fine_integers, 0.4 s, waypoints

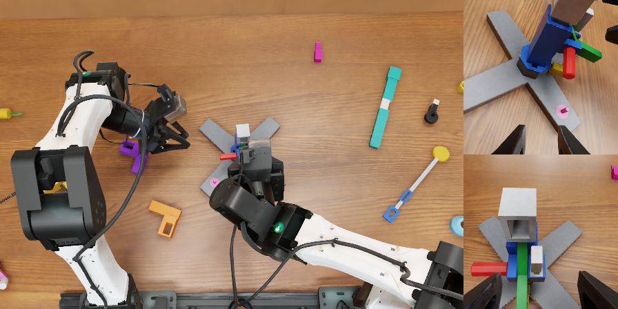R 282 -16 147, 84 3 -55, 6 -100 4, 58. L 338 131 129, -9 -79 -61, -92 -16 35, 25. Camera 21 36 913, 34 -1 -94, -2 -100 0
28163,-1642,14691,27526,1226,14917,5761,33810,13107,12884,18620,-13211,5362,2452

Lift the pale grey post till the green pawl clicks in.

29140,-318,17512,27602,746,15598,5808,33810,13107,12884,18587,-13266,5267,2393
